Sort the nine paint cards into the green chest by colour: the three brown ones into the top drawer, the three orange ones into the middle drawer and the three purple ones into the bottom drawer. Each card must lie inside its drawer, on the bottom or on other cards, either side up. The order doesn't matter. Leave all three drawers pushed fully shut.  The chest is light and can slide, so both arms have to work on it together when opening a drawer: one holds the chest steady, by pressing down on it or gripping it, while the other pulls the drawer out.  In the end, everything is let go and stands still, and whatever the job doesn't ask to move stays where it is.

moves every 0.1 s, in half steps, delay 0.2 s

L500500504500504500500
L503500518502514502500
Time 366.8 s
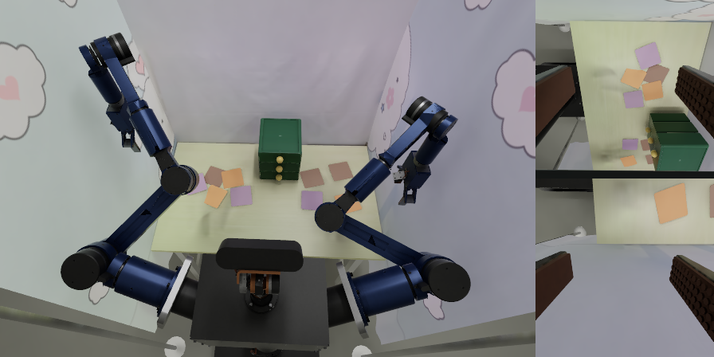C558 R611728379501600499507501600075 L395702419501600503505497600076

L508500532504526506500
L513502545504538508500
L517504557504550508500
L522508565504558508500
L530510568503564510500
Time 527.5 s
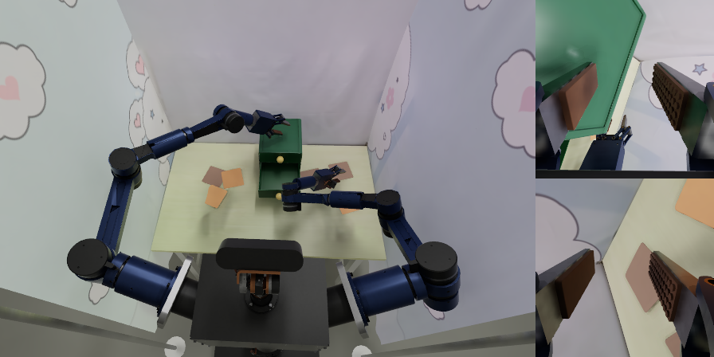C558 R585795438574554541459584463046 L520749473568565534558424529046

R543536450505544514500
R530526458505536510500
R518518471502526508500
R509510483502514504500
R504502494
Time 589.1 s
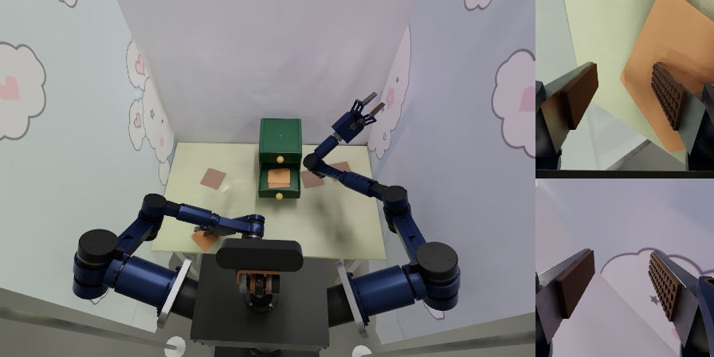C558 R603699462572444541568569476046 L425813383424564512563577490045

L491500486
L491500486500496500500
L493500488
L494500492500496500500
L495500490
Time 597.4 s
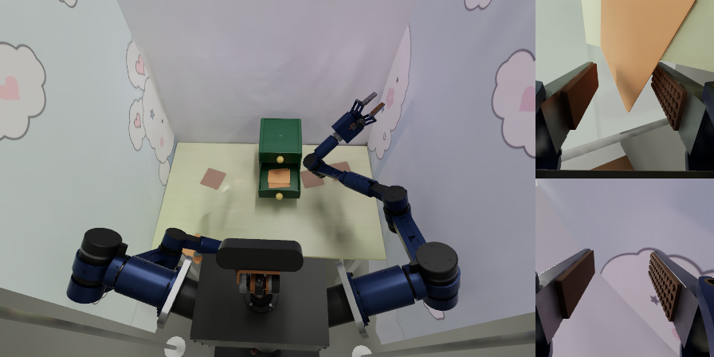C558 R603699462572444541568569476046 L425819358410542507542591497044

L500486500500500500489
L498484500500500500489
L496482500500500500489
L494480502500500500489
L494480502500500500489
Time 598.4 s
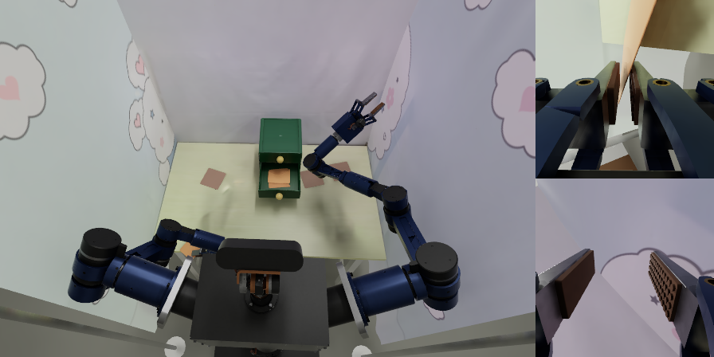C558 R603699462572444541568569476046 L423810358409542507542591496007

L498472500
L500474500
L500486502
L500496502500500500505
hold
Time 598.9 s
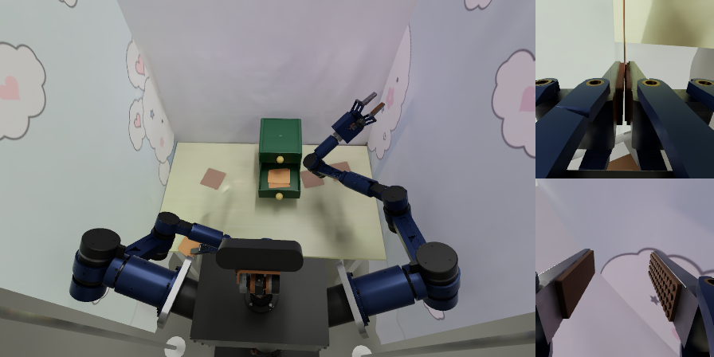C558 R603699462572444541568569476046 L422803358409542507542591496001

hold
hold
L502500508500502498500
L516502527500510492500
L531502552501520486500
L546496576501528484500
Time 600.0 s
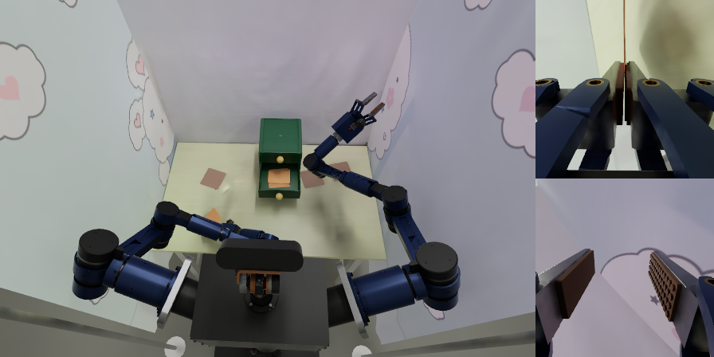C558 R603699462572444541568569476046 L440799384427557538553582479001

L618410602516560493500
L617400586516558495500
L610396568518554499500
L597400551520546503500
L578412534516538505500
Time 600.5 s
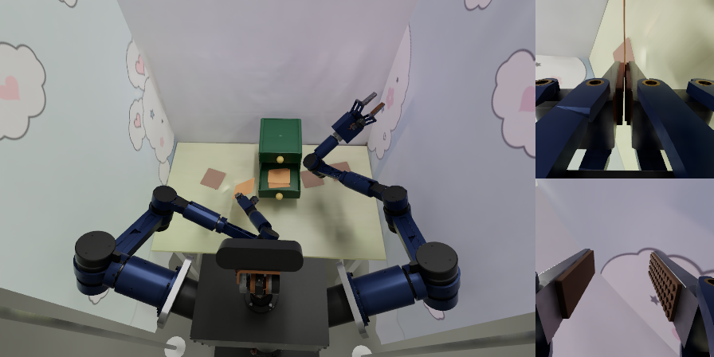C558 R603699462572444541568569476046 L472777411465555576541582460001

L557432521514528503500
L533460510510516501500
L510486501
hold
hold
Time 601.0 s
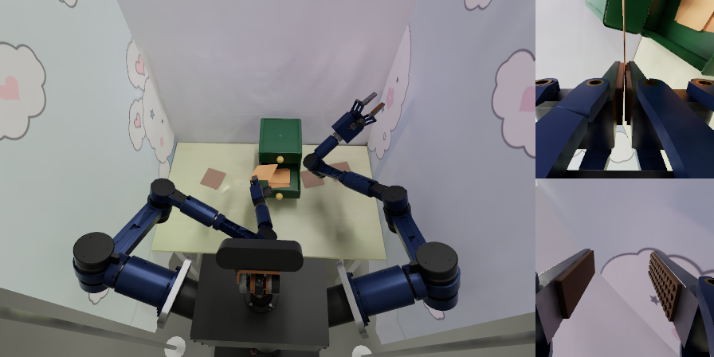C558 R603699462572444541568569476046 L488760418486544589528588461001

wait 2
L502502502498502502500
L508506508496508506500
L513508517495516512500
L515512523491522519500
L520514527491528523500
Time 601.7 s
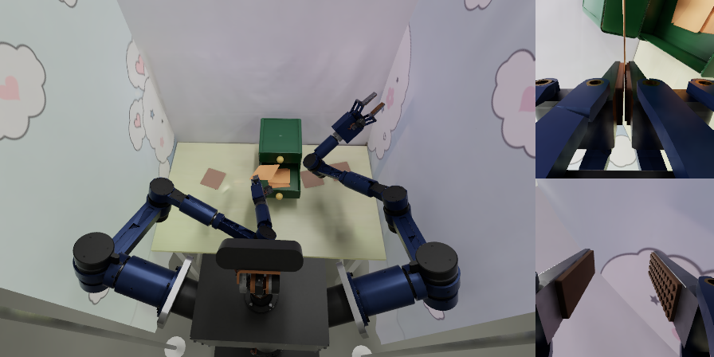C558 R603699462572444541568569476046 L489760419489545588522588458001

L524514529491532527500
L524514529494536528500
L526510527496540528500
L521508525496540528500
L521506523497538526500
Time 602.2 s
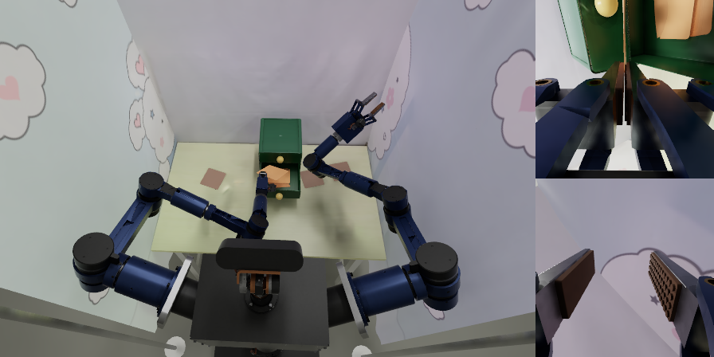C558 R603699462572444541568569476046 L496764426505551586484585450001

L519502519499536524500
L517500513501532522500
L513500511503526518500
L510498507503520512500
L504498504502510506500
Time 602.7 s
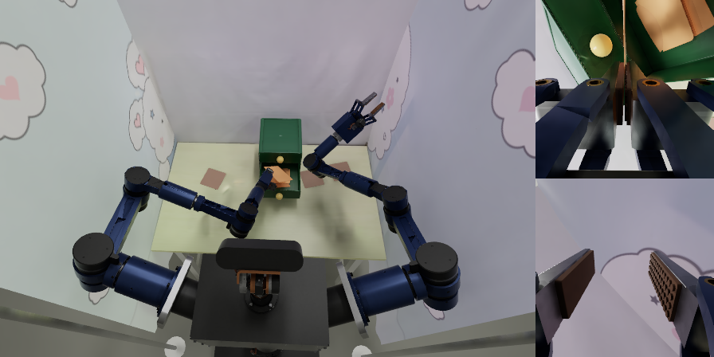C558 R603699462572444541568569476046 L503766430521556580448576461001

hold
hold
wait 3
L502510508
L505520514498502500500
L503522516
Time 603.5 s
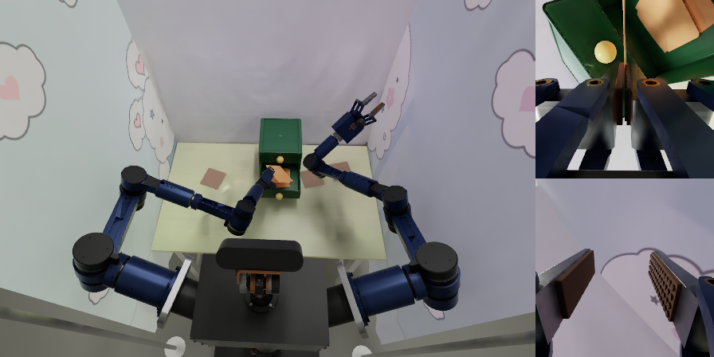C558 R603699462572444541568569476046 L504766431525556579442574466001

L503522516
L505524516
L505522516498500502500
L505522514
L503514510
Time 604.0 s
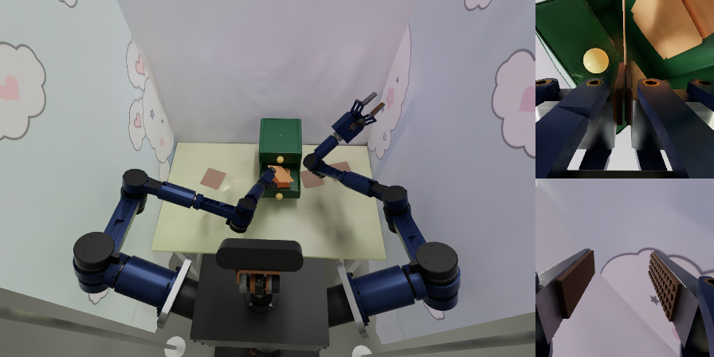C558 R603699462572444541568569476046 L505771435526557578442574466001

L503516510
L505520514
L505522514498500500500
L505524514
L505522516498498500500
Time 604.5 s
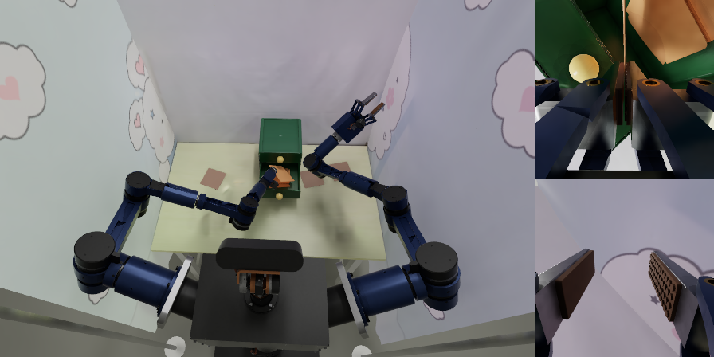C558 R603699462572444541568569476046 L506776439525557578442573465001

L505522516
L504514508
L502510504
L502512508
L500508506500500502540
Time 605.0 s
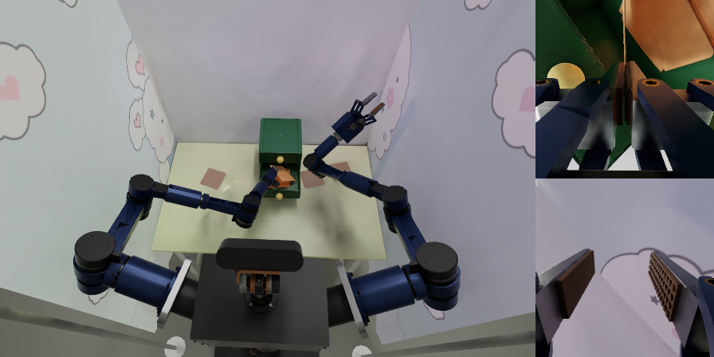C558 R603699462572444541568569476046 L508781442525558577442573464001

L500502500500500500540
L502500498500502500533
L500500500500500500514
hold
hold
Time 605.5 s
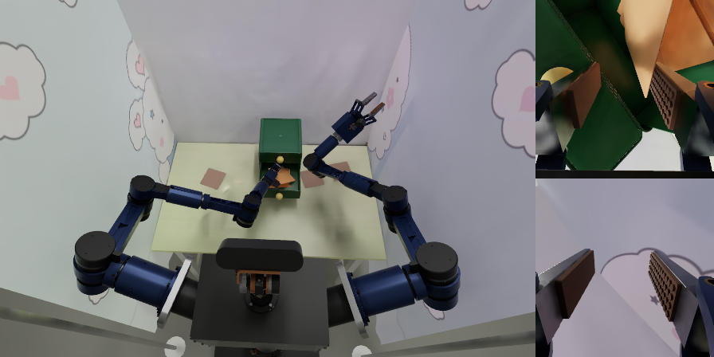C558 R603699462572444541568569476046 L508783443525558577441572464042

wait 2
L498494494
L495490486
L495488484
L495488484
L495488484
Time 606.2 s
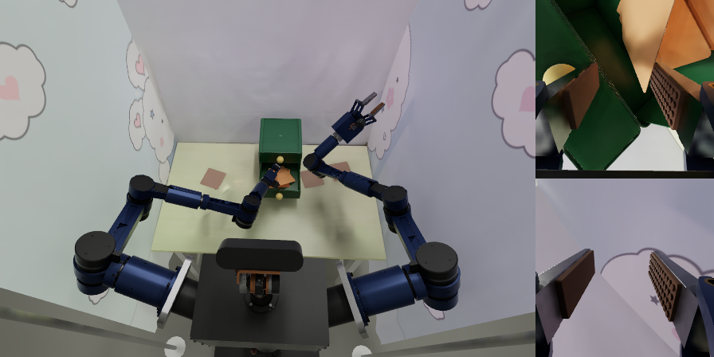C558 R603699462572444541568569476046 L507782441524558577442573464043

L495488484
L495482490500500500509
L498474494502500500509
L500476496502500500506
L500482496500500500495
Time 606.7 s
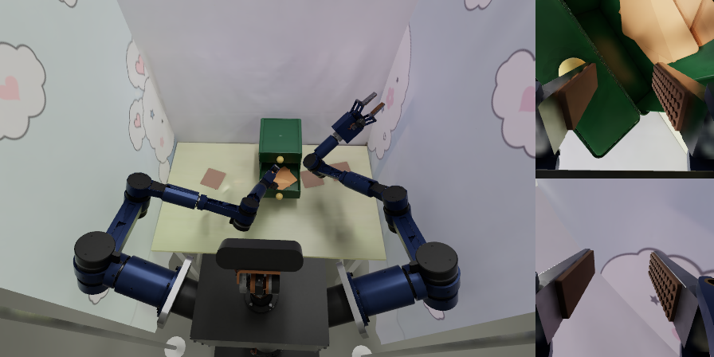C558 R603699462572444541568569476046 L506777438524558578442573464048

L498484498502500500495
L500492500502500500495
hold
hold
hold
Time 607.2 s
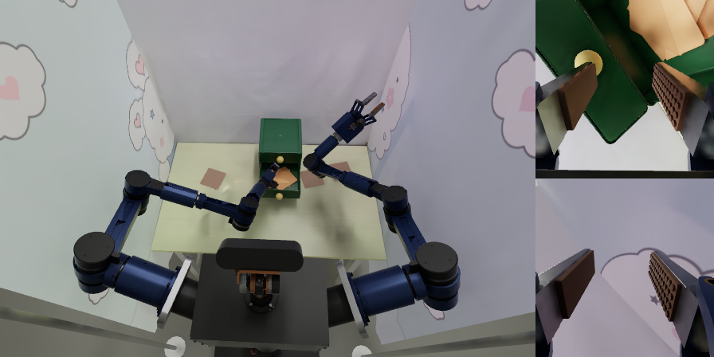C558 R603699462572444541568569476046 L506774437524557578442573465046

L502500494500502504500
L507500480505508516500
L514502461512514531500
L519502445512518541500
L520500435513522547500
L518496431513522547500
L516494433510520543500
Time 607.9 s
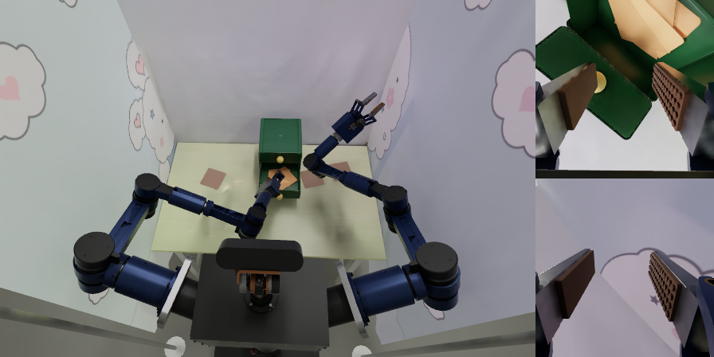C558 R603699462572444541568569476046 L508773428518557580420556479046

L513494445508516534500
L510494465505508520500
L505498486502502508500
L502500496
hold
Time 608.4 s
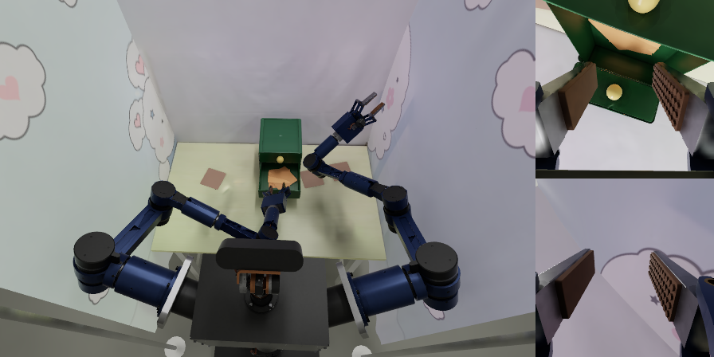C558 R603699462572444541568569476046 L511772415512555583405529494046

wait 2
L502510496498502504500
L503530484497508518500
L506550470498512530500
L508562460496512534500
L508556458494512532500
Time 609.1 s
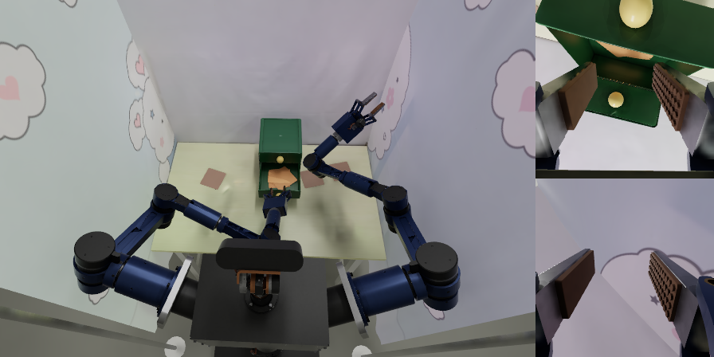C558 R603699462572444541568569476046 L511776412509556582402519498046

L506536470495510520500
L501514488498504508500
L500504498
hold
hold
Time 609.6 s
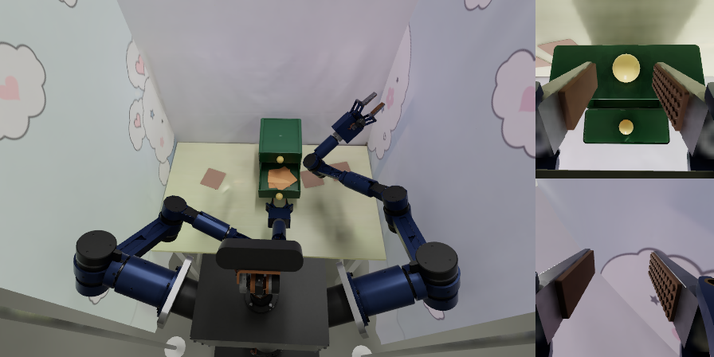C558 R603699462572444541568569476046 L512786406504560580400499506046

hold
L501512514
L502534538500498498500
L500538542
L497520520
L498504504
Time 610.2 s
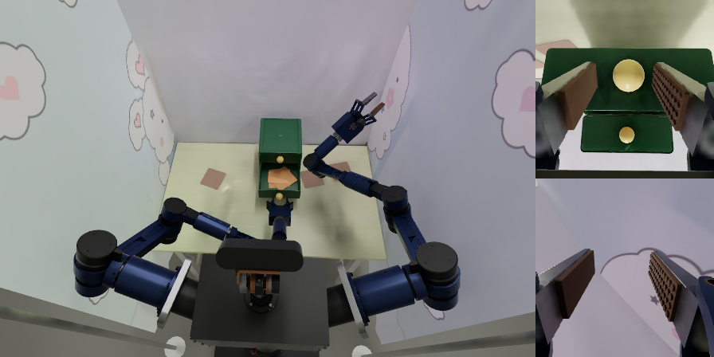C558 R603699462572444541568569476046 L513790410504560580400500505046

hold
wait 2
L498500500500500502492
L500500502500500502492
L500500500500500500484
L500500500500500500484
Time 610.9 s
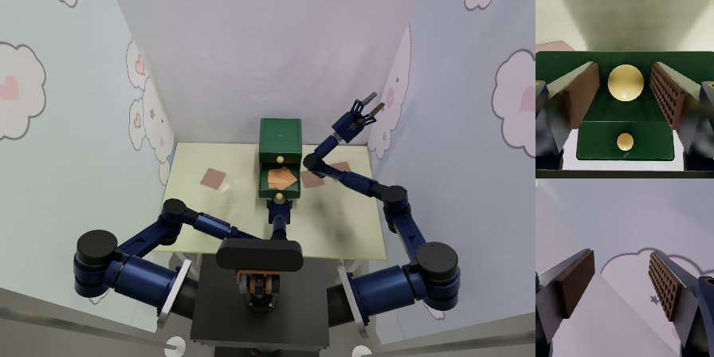C558 R603699462572444541568569476046 L512792412503560580400499505041

L500500500500500500487
L500500500500500500491
L500500500500500500492
L500500500500500500492
L501500512
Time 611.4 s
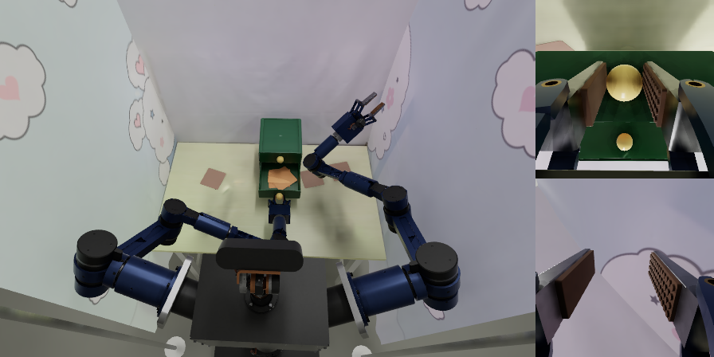C558 R603699462572444541568569476046 L512792412503560580400499505030

L501500524
L502500528
L500498528
L500500528
L502500528
L501500516
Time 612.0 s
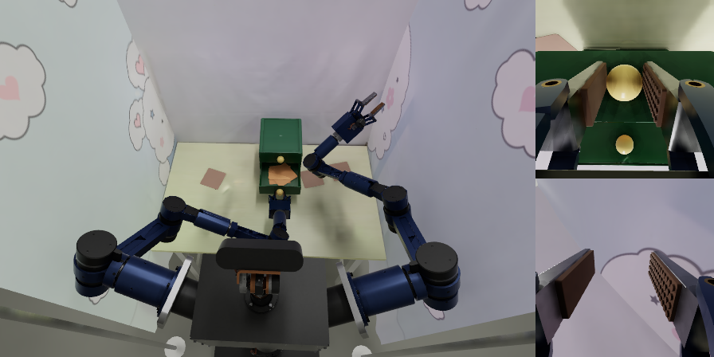C558 R603699462572444541568569476046 L513792418504560580400500505030

L501500516
L501500524
L502498528
L502498528
L502500528
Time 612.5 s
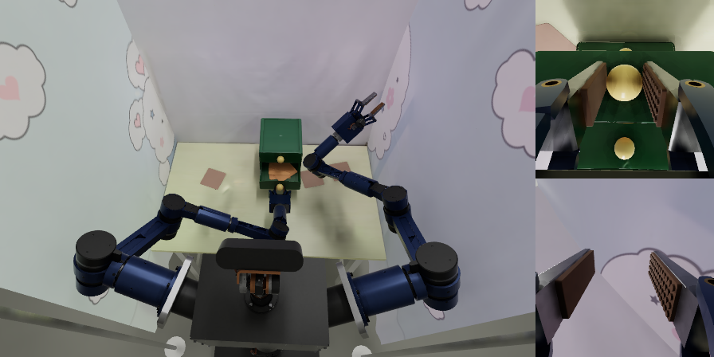C558 R603699462572444541568569476046 L513792424504560580400500505030

L501500526
L501500514
L499500516
L501500524
L501500526
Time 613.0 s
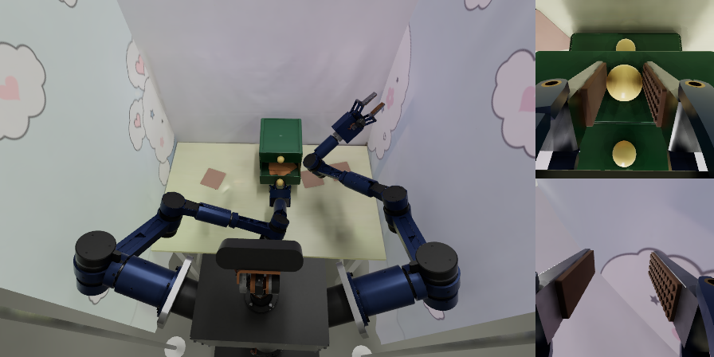C558 R603699462572444541568569476046 L513792431504560580400500505030

L502500528
L502500528
L500500528
L499498516
L501498516
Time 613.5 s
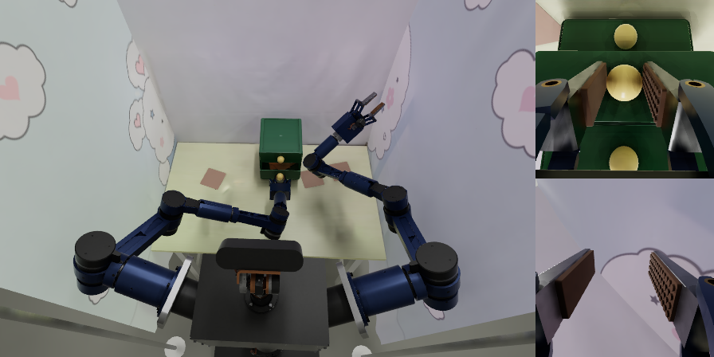C558 R603699462572444541568569476046 L514792438504560580400500505030

L501500524
L501500526
L501500526
L499500524
L499500520
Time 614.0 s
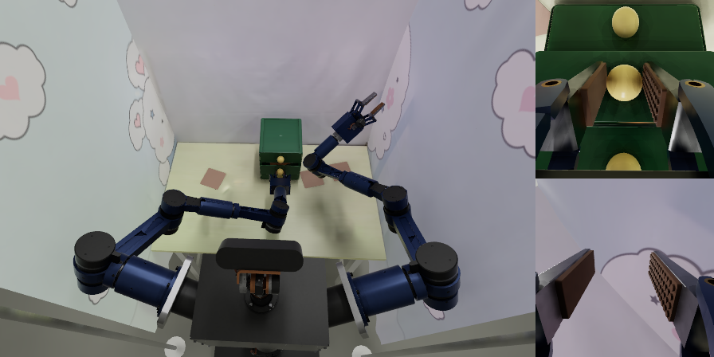C558 R603699462572444541568569476046 L514792444504560580400500505030

L501500518
L501500510500500500516
L500500502500500500516
L500500500500500500512
hold
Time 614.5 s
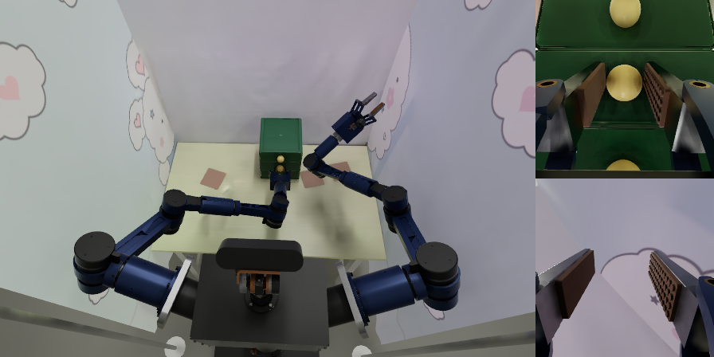C558 R603699462572444541568569476046 L514792448503560580400500505037

hold
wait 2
L500494492
L499488486
L501486486
L499484486
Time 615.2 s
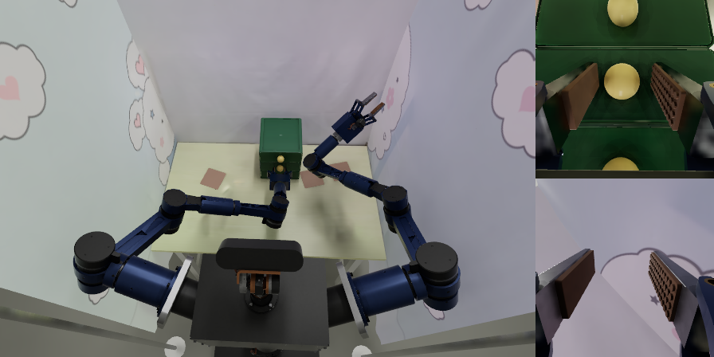C558 R603699462572444541568569476046 L514791448503560580400499504044

L499484484
L499486484
L499480490500500500509
L502474494500500500509
L502482498500500500506
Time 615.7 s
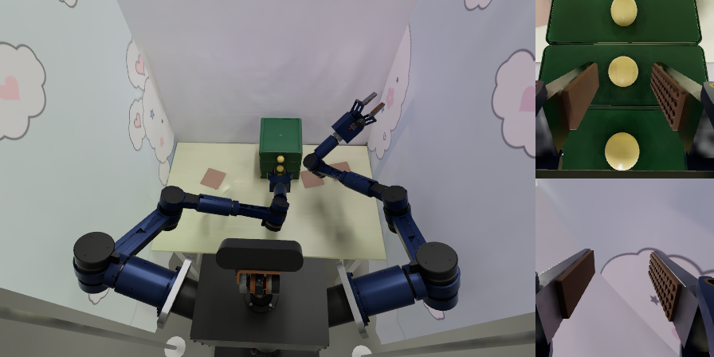C558 R603699462572444541568569476046 L513787444503560580400499504045

L500488498500500500494
L500488498500500500494
L500492500500500500495
hold
hold
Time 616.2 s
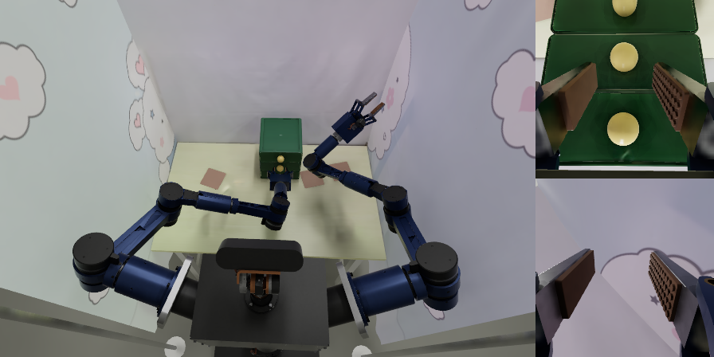C558 R603699462572444541568569476046 L514783443503560580400499504046

hold
L500504496498498496500
L503514486489492487500
L506524472481486477500
L508530458472478469500
L511534443466472462500
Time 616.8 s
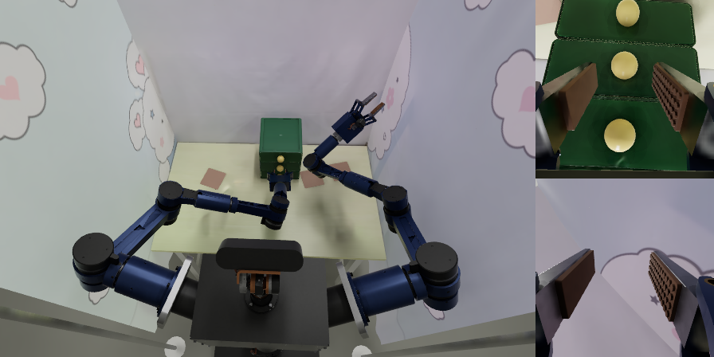C558 R603699462572444541568569476046 L514785440504565576400507499046

L514532433462466460500
L512530423458462460500
L513522415458460464500
L511514413458458468500
L511506417462462472500
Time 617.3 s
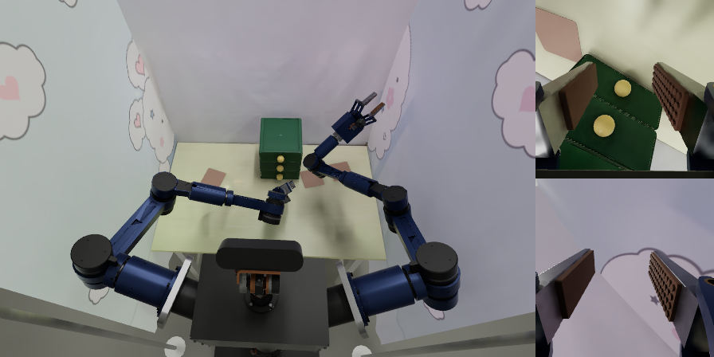C558 R603699462572444541568569476046 L517795421511585551415535460046

L508502429467468480500
L507498448475474487500
L504498470486484493500
L501498490496496496500
hold
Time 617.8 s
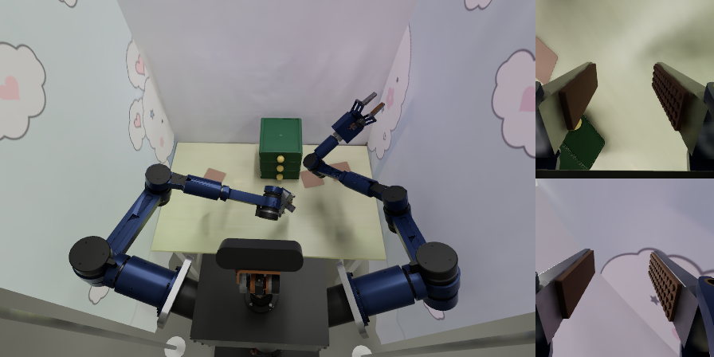C558 R603699462572444541568569476046 L520796402518594528441533426046

hold
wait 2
L499490518496490494500
L500458566489464479500
L499410622482438459500
L497364662479426445500
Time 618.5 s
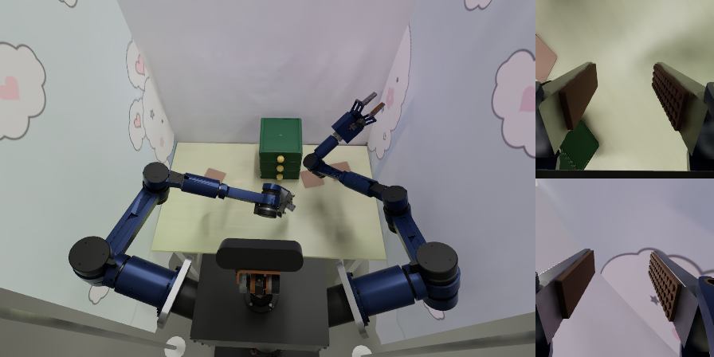C558 R603699462572444541568569476046 L521794404521594525449533420046

L492336673479424439500
L486338649481436443500
L487388595488460463500
L490456539497486486500
L496492508
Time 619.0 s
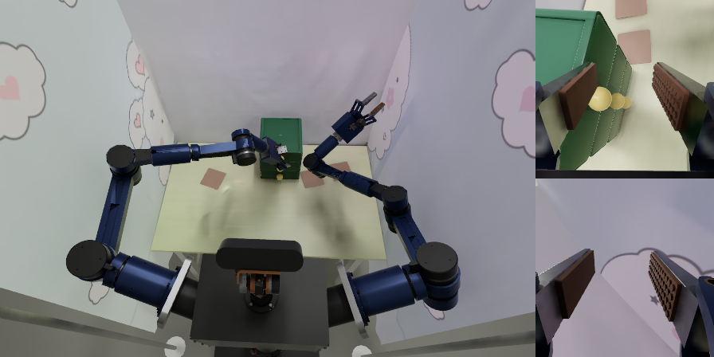C558 R603699462572444541568569476046 L520758442549582530522521405046

hold
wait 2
L500500502498496498500
L502500506492488494500
L503502512483480489500
L503500520477470483500
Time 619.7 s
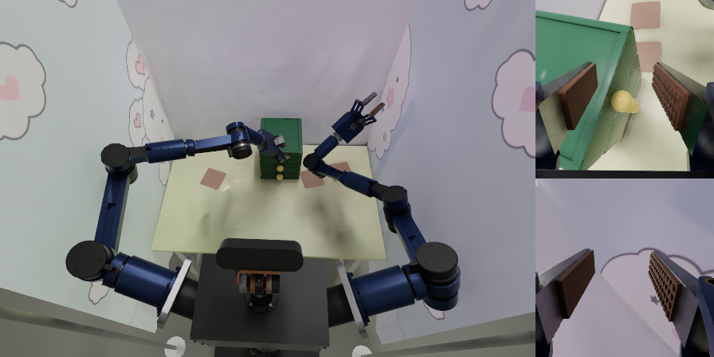C558 R603699462572444541568569476046 L519755445551580531529518406046

L503500526471460480500
L506500530467454476500
L506500534462450472500
L504498538458446470500
L502496542456444468500
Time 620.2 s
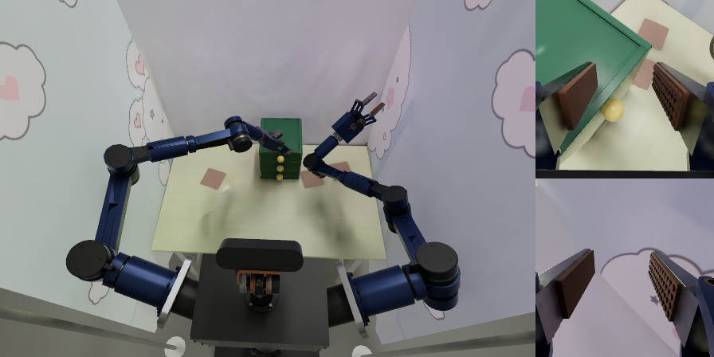C558 R603699462572444541568569476046 L521754451556578529560485421046

L502494544456444468500
L501494546456446468500
L499492546458448468500
L497492546460450470500
L496492542464456472500
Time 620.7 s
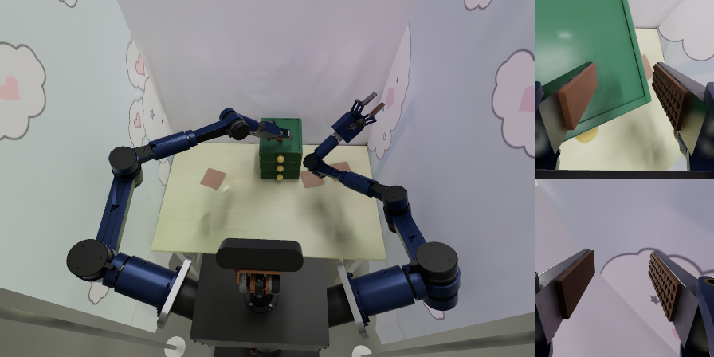C558 R603699462572444541568569476046 L522753463564571529577441477046

L496494536469462476500
L494496530475468479500
L495494522481478485500
L497498514490488493500
L498500506496494496500
